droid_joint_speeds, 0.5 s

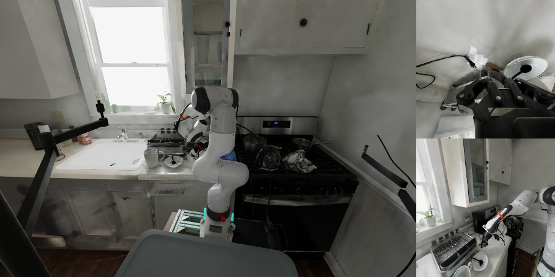R joints -1 7 36 -139 57 170 -80, 483 316 78, 27 46 -85, -87 50 0, 29. Camera -655 -66 705, 90 17 -39, 18 -98 0

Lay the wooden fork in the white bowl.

[-0.06, 0.13, 0.05, 0.07, 0.15, 0.04, -0.28, 0.67]
